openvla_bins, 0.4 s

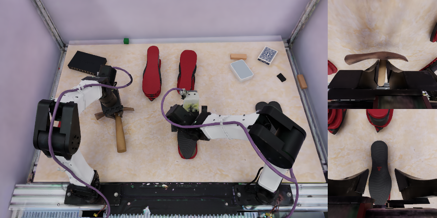R 99 54 1015, 4 -28 96, 100 -2 -5, 86. L -194 25 1036, 7 29 96, 96 -28 2, 22. Camera 956, -3 -49 -87

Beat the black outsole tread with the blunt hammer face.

128 132 135 128 129 129 252 128 132 134 130 126 125 0
